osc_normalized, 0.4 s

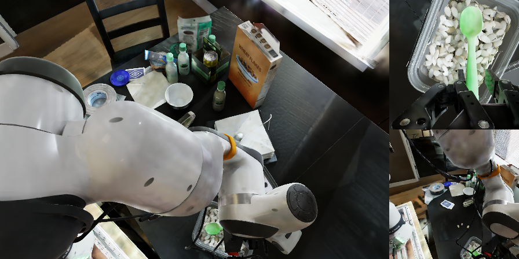R 371 -350 102, -14 11 -98, 72 69 -2, 34. Camera 233 -298 901, 33 29 -90, 66 -75 -1

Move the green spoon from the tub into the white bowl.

[-0.002, 0.001, 0.002, 0.000, 0.000, 0.000, 0.23]
